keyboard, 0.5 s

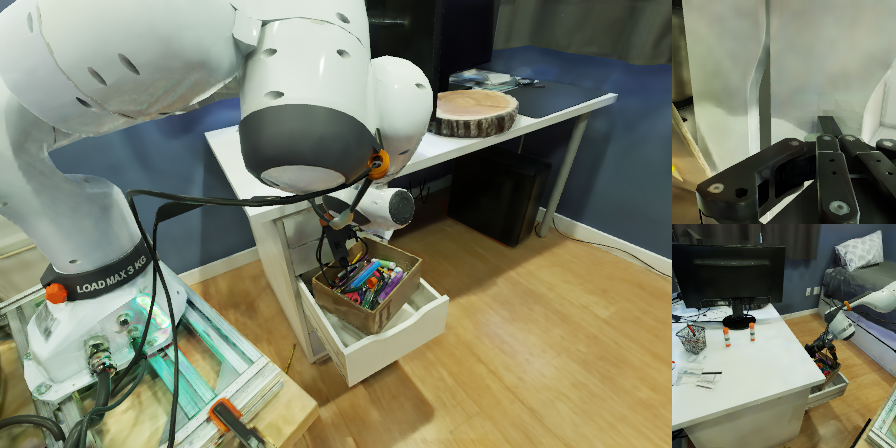R -50 532 778, -42 53 73, -26 -85 47, 0. Camera 438, -5 58 81, 100 9 0

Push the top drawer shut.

> a7 w14
